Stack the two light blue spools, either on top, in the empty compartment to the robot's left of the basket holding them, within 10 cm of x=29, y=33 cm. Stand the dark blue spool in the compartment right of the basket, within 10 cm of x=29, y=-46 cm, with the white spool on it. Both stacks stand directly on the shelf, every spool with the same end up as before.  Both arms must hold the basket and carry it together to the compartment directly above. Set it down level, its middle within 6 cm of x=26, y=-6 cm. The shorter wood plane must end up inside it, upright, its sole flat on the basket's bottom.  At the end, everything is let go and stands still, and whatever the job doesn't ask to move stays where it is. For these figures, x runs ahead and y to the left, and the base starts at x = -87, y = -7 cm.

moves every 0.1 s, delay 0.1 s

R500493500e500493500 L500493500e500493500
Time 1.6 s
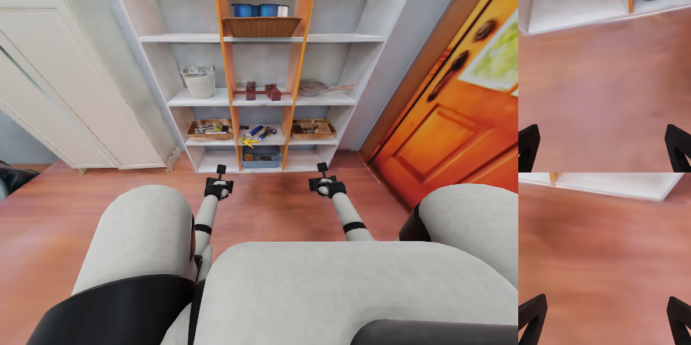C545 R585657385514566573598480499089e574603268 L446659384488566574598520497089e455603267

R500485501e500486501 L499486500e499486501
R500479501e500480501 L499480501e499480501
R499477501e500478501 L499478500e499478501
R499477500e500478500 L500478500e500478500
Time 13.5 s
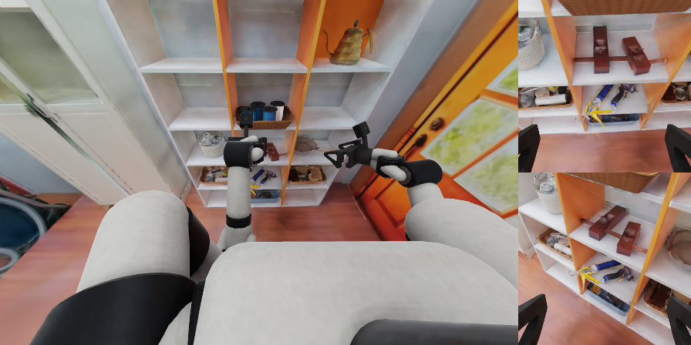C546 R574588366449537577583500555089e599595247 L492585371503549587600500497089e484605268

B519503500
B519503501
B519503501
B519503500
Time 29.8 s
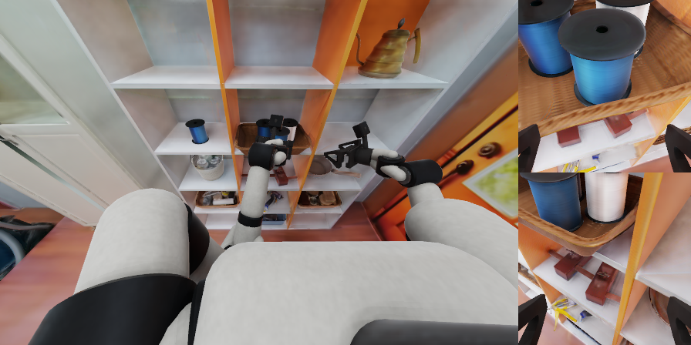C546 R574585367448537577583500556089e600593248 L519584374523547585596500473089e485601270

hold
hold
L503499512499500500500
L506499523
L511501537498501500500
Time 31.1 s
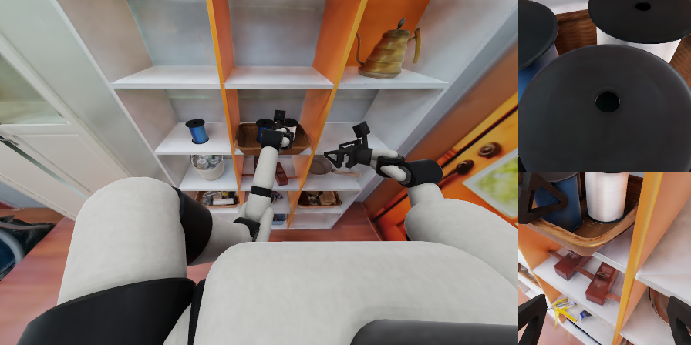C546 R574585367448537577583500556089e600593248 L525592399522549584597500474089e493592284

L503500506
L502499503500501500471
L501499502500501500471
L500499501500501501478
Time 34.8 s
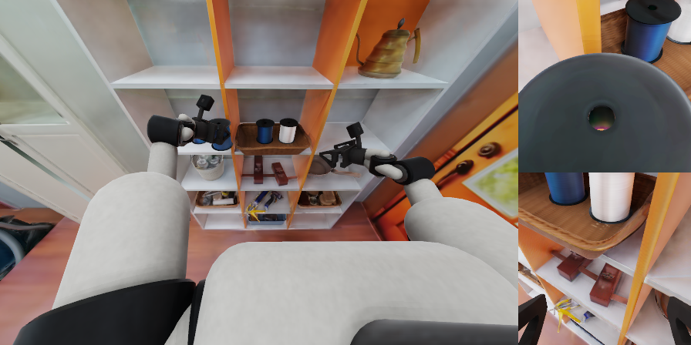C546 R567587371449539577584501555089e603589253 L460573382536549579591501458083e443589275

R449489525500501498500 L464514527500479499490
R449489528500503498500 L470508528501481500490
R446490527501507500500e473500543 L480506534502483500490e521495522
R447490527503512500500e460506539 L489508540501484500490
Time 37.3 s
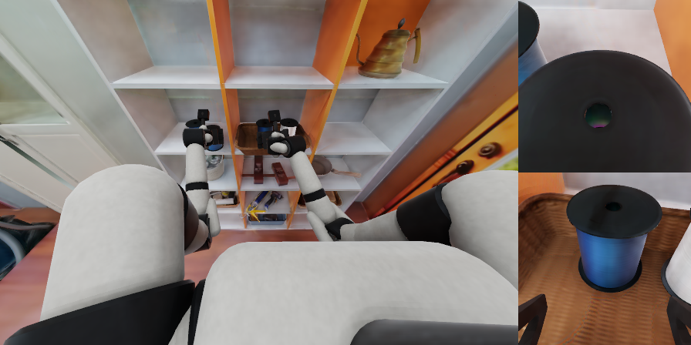C546 R513588399483541590598500519089e553592285 L445593407500547588600500500088e462591286

R492506542499509500500e460475520 L497518498516499499500
R490508534 L497520499518499499500
R495508527 L496517498515499499500
R497509522501499499500 L497514498512499499500
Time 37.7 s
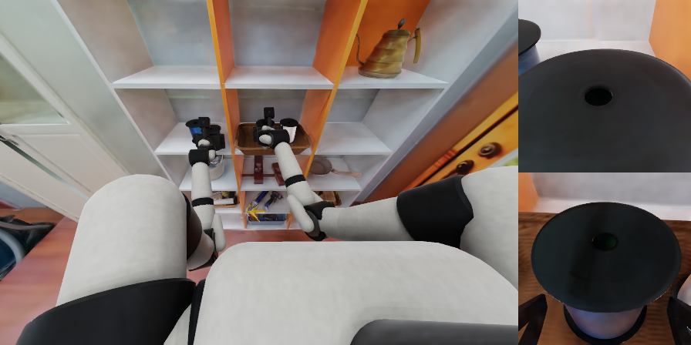C546 R511593414492542590600501508089e540584293 L445597408499525597600502500089e466597279

R496504517e485488506 L497505499507500499500
R496499513e483489504 L497504499
R495498508 L497500499
R495502505 L497497499
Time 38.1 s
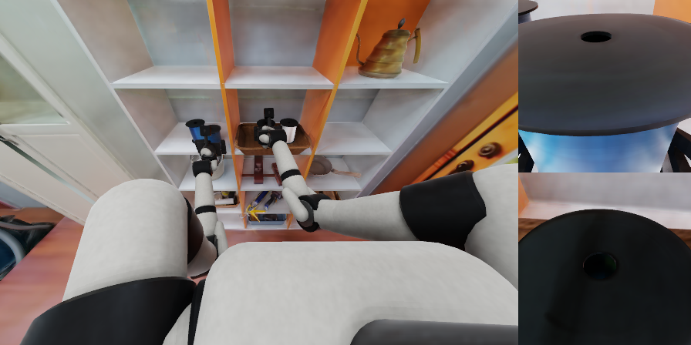C546 R510596420492541591600500509089e536580296 L445601408499518598600501500089e467599276

R500499504501500499472 L497498499501499499471
R500497503501500499472 L497497499501499499471
R498497501501500499484 L497497500501500499484
R499497501501500499484 L497498500500500499484
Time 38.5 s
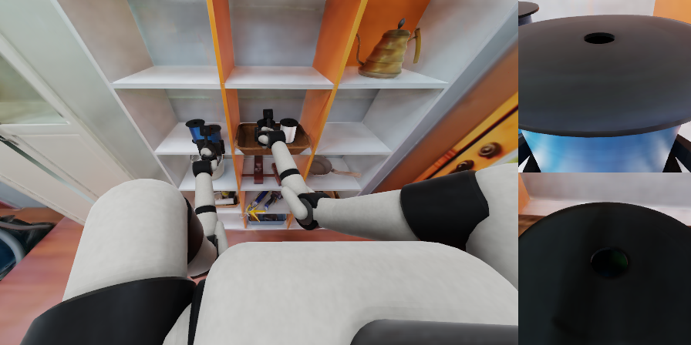C546 R510597421492542591600500509077e536579296 L445601408499517599600501501076e467599276

R499497501501500500484 L499498500500500500484
R499497501
R499497501
R499497501
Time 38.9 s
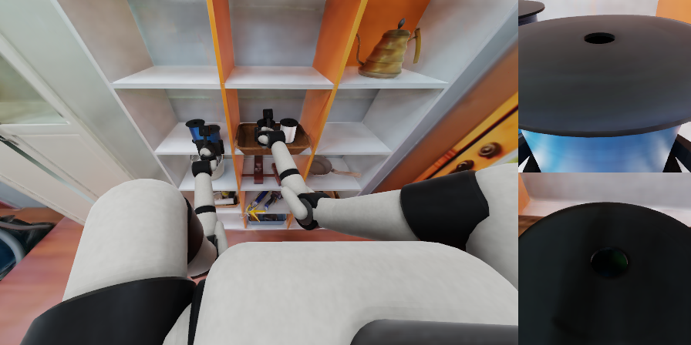C546 R510597421492541591600500509077e536579296 L444601408499517599600500501076e467599276

hold
R500498501
hold
R500498500
hold
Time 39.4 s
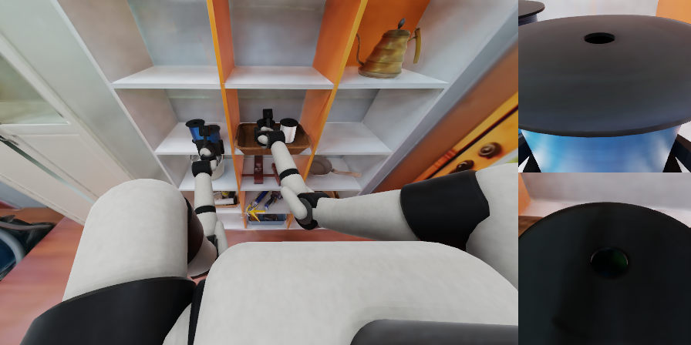C546 R510597421492541591600500509077e535579296 L444601408499517599600500501076e467599276

R500490498 L500488499
R500481495 L500475500
R499465492 L500458501
R498459489 L500449502
R503465486500499500490 L499443502
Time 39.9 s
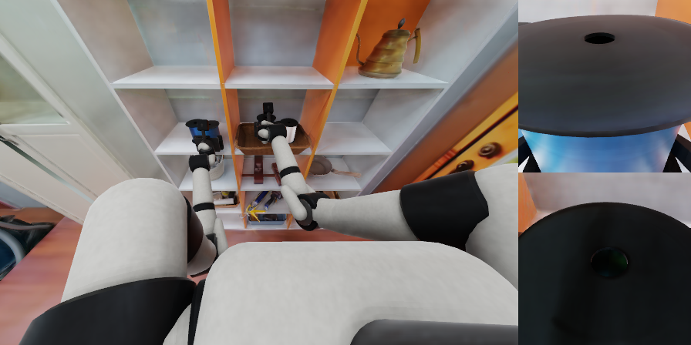C546 R510587419492541591600500509077e535579296 L445592407499519598600500501076e467598277

R507474484e498508492 L498446502
R515487477499493500490e510519487 L496459502
R523499471498489500490 L496470503
R530504468499488500490 L488485508
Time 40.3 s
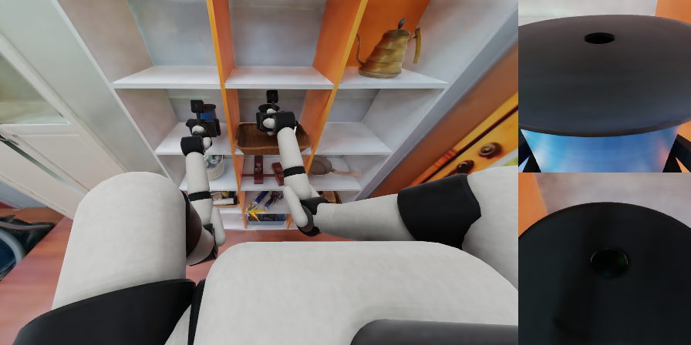C546 R515575410483540590598500518077e540584292 L444574408499518598600500501076e465594283

R531507466499488500490 L480491512
R532506464499486499490 L474494516
R535505463499485499490 L473493518
R542505467499490499490 L473491519
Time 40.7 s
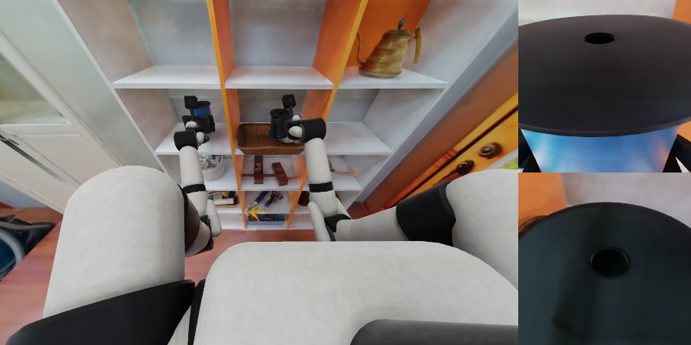C546 R526576399468540586594500534077e554592286 L437574412499519598600500501076e462590286

R542505470499494499490 L473490518
R541505474499496500490 L474491518
R543503476499497500490 L474490518
R545504477 L480494513
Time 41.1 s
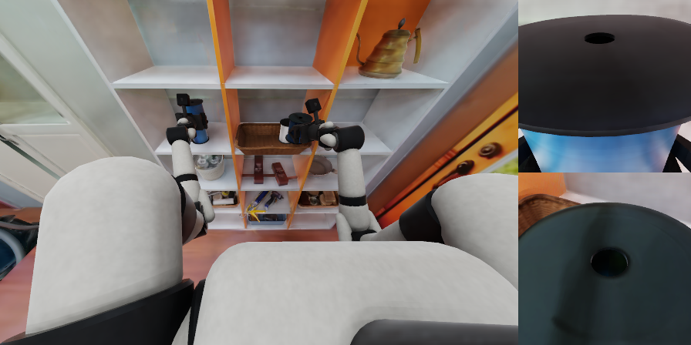C546 R546575387462540583591500542077e572597277 L426575420499519598600500501076e458583292

R544504476499497499490 L487498509
R544505481499497500490 L494505504
R544506486 L496509501
R541508496499501500490e521496486 L497504500
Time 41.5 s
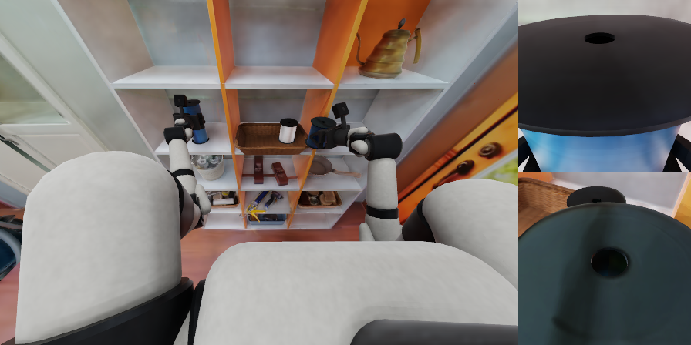C546 R564576381461541583590500543077e580598270 L423577423500518598600500500076e456579294

R539510504499505500490e515496492 L497501500
R539513514499509500490 L498500500
R538511521500511500490 L498501500
R540512532500514500490 L498501500
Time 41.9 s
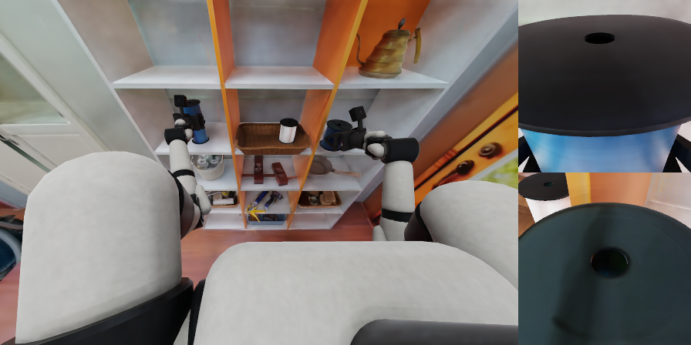C546 R580581384468541585593500536077e585596269 L423577423500517599600500500076e456579294

R546510540500516499490 L498501499
R541508549500518500490 L498501499
R533504556501519500490
R522499558502517500490
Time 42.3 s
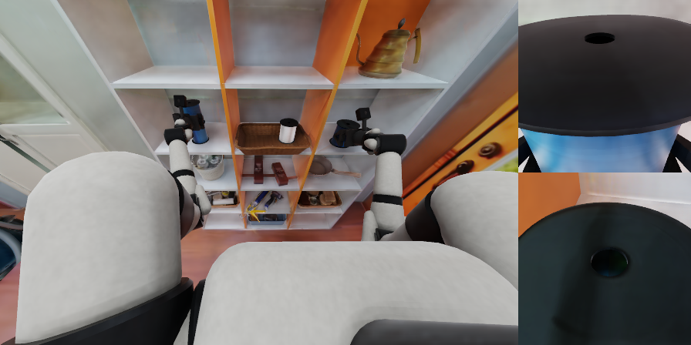C546 R601588403493543590600500508077e580590282 L423577423499517599600500501076e456579294

R518497556502516500490
R515497544501514500490
R510498533501511501490
R507507520502506500490
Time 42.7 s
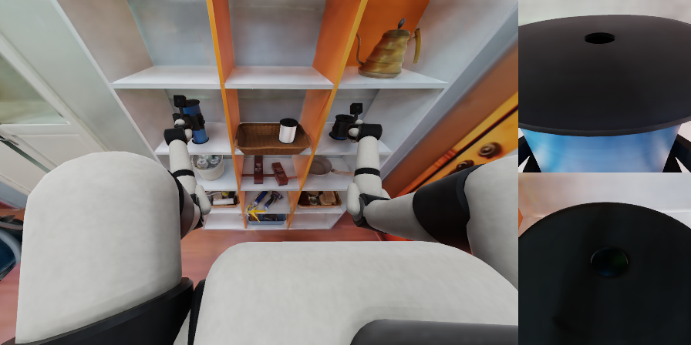C546 R607590422510542590599500489077e573579296 L423577423499517599600500501076e456579294

R505517511
R503524503
R504525499
R503510499
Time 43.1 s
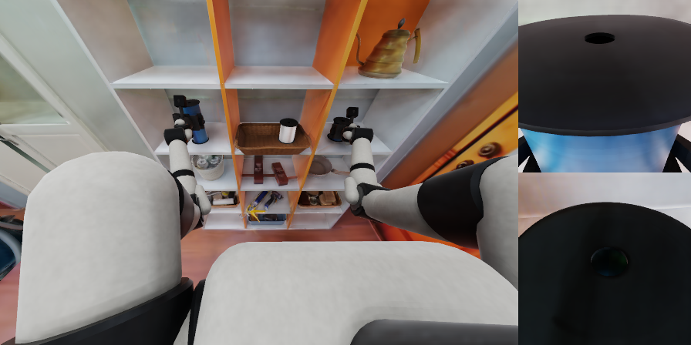C546 R607598425511541590599500488077e572575300 L423577423499517599600500501076e456579294

R502503499
R502501499
R502501499
R502501499
R502500499
R502500499
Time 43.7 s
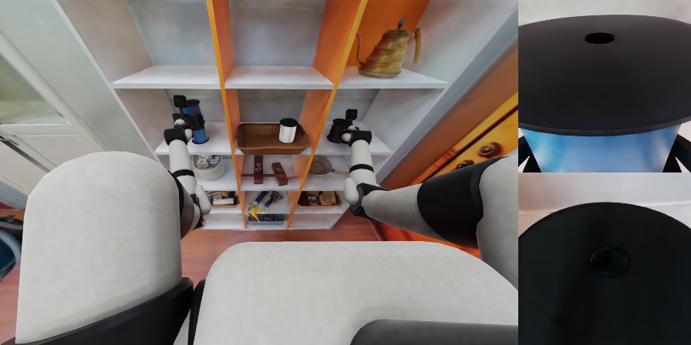C546 R607599425512541591599500487077e572575300 L423577423499517599600500501076e456579294

hold
R501501499
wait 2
R501499500500500500514 L500499500500500500514
R500499500500500500514 L500499500500500500514
R500500500500500500512 L500499500500500500512
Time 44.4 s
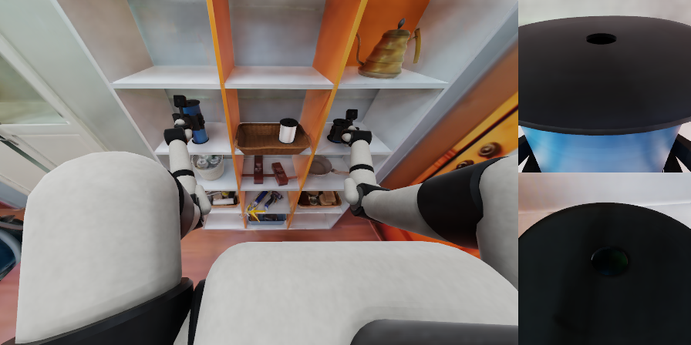C546 R608599425512541591599500487083e572575300 L423577423499517599600500501083e456579294

hold
hold
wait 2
R500499492 L499499493
R499498485 L498499485
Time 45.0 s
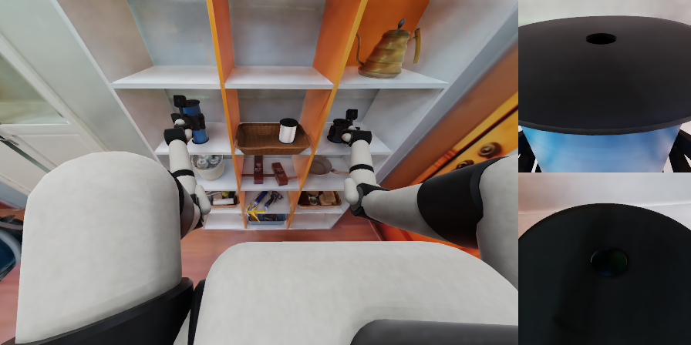C546 R608597424513540591599499486089e571577298 L423576422499516599600501501089e456581293

R497501478 L498500478
R495506474 L498506475
R493506467 L500506465
R491506461 L500505456
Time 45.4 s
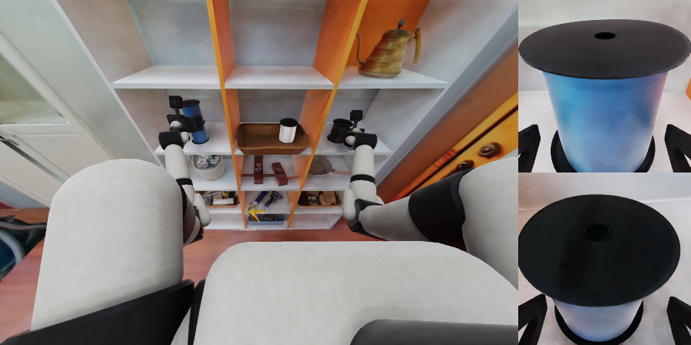C546 R608596414514539591599499485089e571586290 L422574412499516599600501501089e456588286

R484503462498496501500 L502508450496499499500
R478501466498493501500 L505513450493499499500
R467492468499488501500 L514514456486499498500
R460486465499484501500 L518516461479498498500
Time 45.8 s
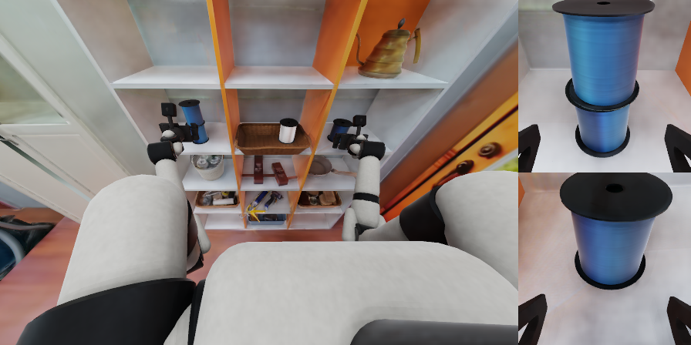C546 R601594399507540591600499493089e571596279 L424578392498526596600500503089e456596275

R450486466499483500500 L521514463477498499500
R446486468498485500500 L522510464478497501500
R441490475497486501500 L515509473482497501500
R443489481498488500500 L510504482488498501500
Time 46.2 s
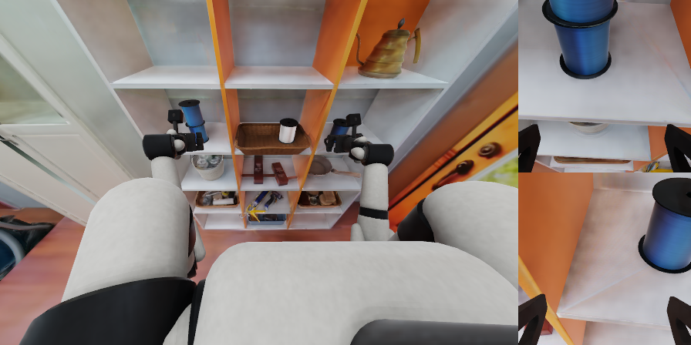C546 R584587389491541591599499511089e574600271 L432584380497552585600498505089e453597272

R443492489498490500500 L503500492495499501500
R444493494498491500500 L501499497
R447496504499500500500
R449493513501508500500
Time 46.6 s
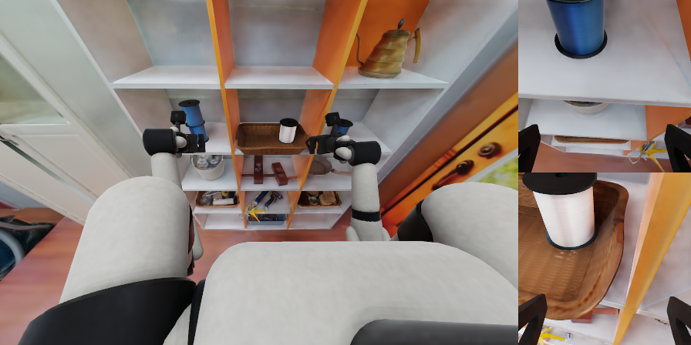C546 R559585385481544588598498522089e569600271 L433585376496558581600499506089e452596273

R449498519501509502500e460495519
R456501522500509502500e462492518 Le494497499
R466499518500505501500 Le494497499
R474496512501503501500
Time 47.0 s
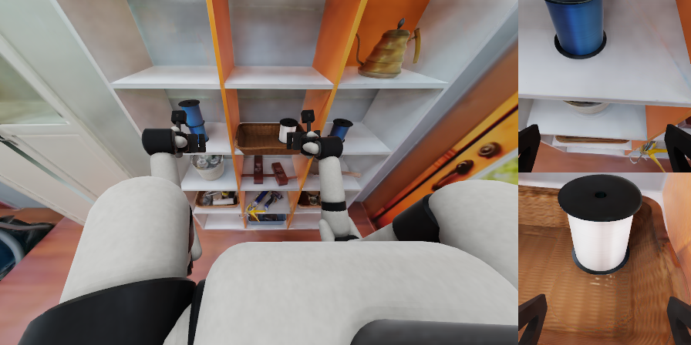C546 R540586392490544589599500511089e556599277 L434584376496558581600499505089e451595273

R489496506 L498499500
R496500502e490499500
R498499500e493499499
R496500500
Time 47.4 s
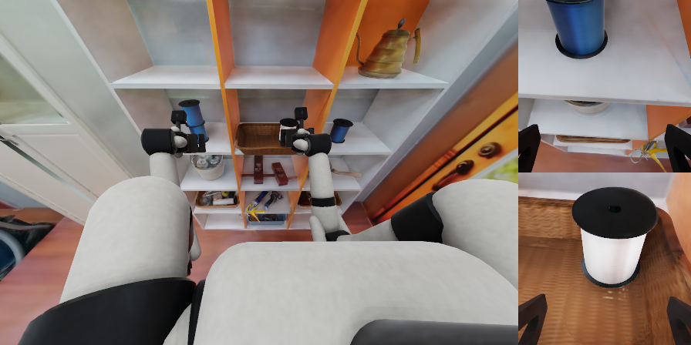C546 R539585394493542590600499508089e552598279 L434585376496558581600499506089e451595273

R496501499
R497501499
R497501499
hold
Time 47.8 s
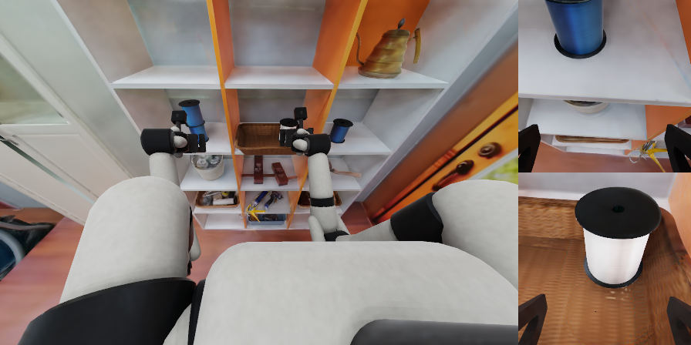C546 R538585394492542590600500509089e550598279 L434585376496558581600499506089e451595273

hold
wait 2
R499498509497506500500
R498497518495512500500
R497495527494516500500
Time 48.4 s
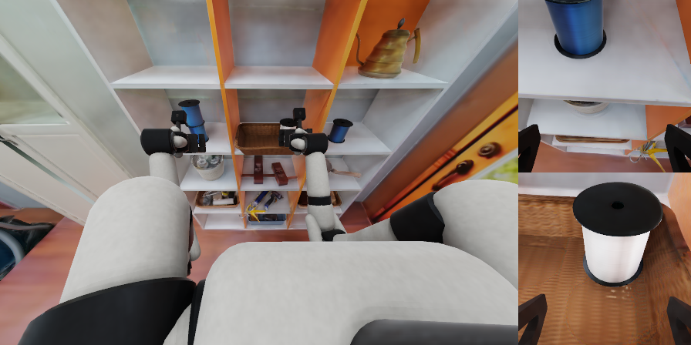C546 R537587397499547588600500502089e545594282 L434585376496558581600499506089e451595273

R498492531494518501500e449462528
R501504533496513501500e460466523
R498513534499507502500
R503522529
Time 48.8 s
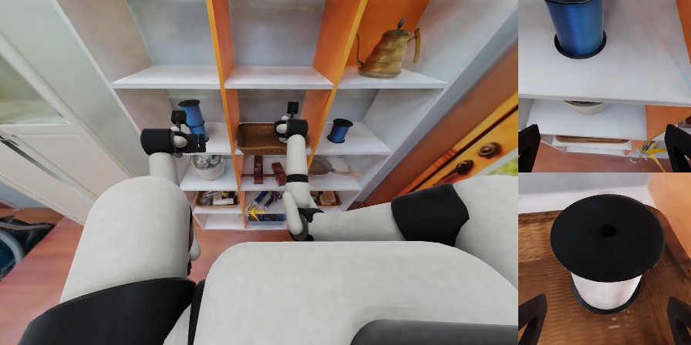C546 R536589410513551585599501484089e532584290 L434584376496558581600499506089e451595273

R505524523500501499500
R505517520
R503512518502500499500
R502508514
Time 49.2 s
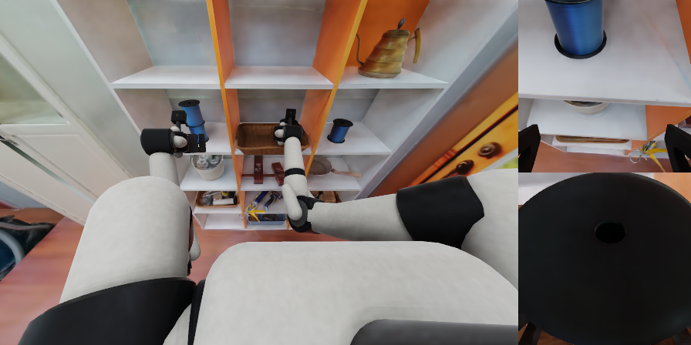C546 R538598417515552584599499483089e532580294 L434584376496558581600499506089e451595273

R502507511
R502503508
R502501506
R501499504501500500471
